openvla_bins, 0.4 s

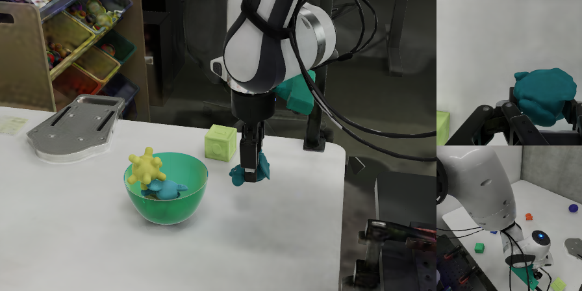R 63 43 1014, 2 86 51, -19 50 -84, 51. Camera 646, 0 -85 -52

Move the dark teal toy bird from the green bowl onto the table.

129 142 137 128 128 129 30
